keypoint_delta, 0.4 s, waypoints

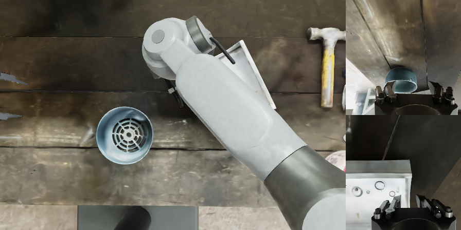R 74 768 176, 31 94 15, -43 0 90, 34. L -355 650 62, 72 69 -13, 18 0 98, 71. Camera 804, -4 100 4, 100 4 0

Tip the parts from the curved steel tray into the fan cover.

R501504501486500530515501468 L500500500499500496501500505
